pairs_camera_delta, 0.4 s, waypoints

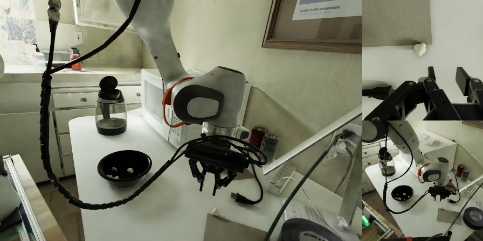R 81 204 548, -9 93 36, -93 -21 29, 35. Camera 444, 9 -93 -36

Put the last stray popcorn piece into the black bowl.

position x=+20 y=+35 z=-18 rotation rx=+0.1 ry=-8.5 rz=-6.1 grip=-1
